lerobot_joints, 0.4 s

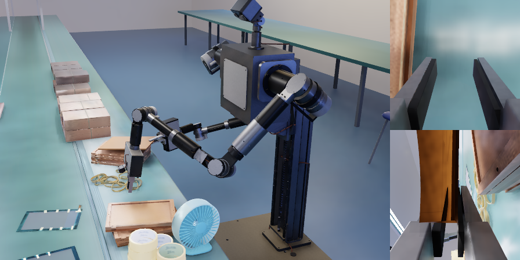R joints 60 -98 -68 -104 107 45 -16, 435 -337 98, 94 34 -6, -8 5 -100, 6. L joints -130 -99 142 -80 -19 106 -52, 640 102 97, 16 0 -99, -6 -100 -1, 25. Torso joints 531. Base. Head 0 49. Camera 934 1629 894, -33 -88 -34, -94 35 0
{"right_j1.pos": 60.3, "right_j2.pos": -97.6, "right_j3.pos": -68.5, "right_j4.pos": -103.6, "right_j5.pos": 107.0, "right_j6.pos": 45.0, "right_j7.pos": -16.0, "right_grip.pos": 7, "left_j1.pos": -129.8, "left_j2.pos": -99.0, "left_j3.pos": 142.2, "left_j4.pos": -80.4, "left_j5.pos": -19.2, "left_j6.pos": 105.7, "left_j7.pos": -52.2, "left_grip.pos": 30, "t1.pos": 531.2, "forward.pos": 0.0, "left.pos": 0.0, "turn_left.pos": 0.0, "pan.pos": 0.0, "tilt.pos": 48.7}

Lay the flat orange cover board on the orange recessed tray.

{"right_j1.pos": 60.9, "right_j2.pos": -98.0, "right_j3.pos": -68.5, "right_j4.pos": -101.6, "right_j5.pos": 107.8, "right_j6.pos": 45.7, "right_j7.pos": -18.2, "right_grip.pos": 0, "left_j1.pos": -129.8, "left_j2.pos": -99.0, "left_j3.pos": 142.2, "left_j4.pos": -80.4, "left_j5.pos": -19.2, "left_j6.pos": 105.7, "left_j7.pos": -52.2, "left_grip.pos": 30, "t1.pos": 531.2, "forward.pos": 0.0, "left.pos": 0.0, "turn_left.pos": 0.0, "pan.pos": 0.0, "tilt.pos": 48.7}
